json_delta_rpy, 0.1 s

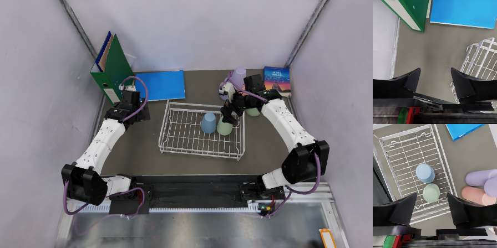R 321 -148 195, 30 64 -71, 91 -42 1, 86. L 315 282 182, 65 21 -73, 25 -97 -6, 86. Camera -163 8 944, 49 4 -87, 0 -100 -4

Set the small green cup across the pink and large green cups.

{"right": {"rotation": {"roll": -0.1, "pitch": -0.1, "yaw": 0.0}}}
